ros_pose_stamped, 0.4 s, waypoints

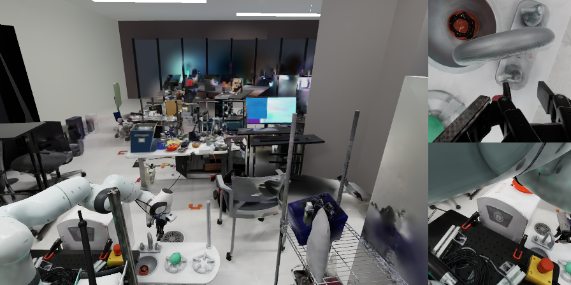R 618 -281 -276, -6 22 -97, 93 37 2, 38. Camera -531 -693 799, 94 4 -34, 5 -100 0
pose: {position: {x: 0.6183, y: -0.2811, z: -0.2758}, orientation: {x: -0.556, y: -0.823, z: -0.076, w: 0.090}}
gripper: {position: 0.0376}

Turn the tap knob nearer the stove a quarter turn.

pose: {position: {x: 0.6010, y: -0.2555, z: -0.3011}, orientation: {x: -0.551, y: -0.823, z: -0.087, w: 0.103}}
gripper: {position: 0.0380}
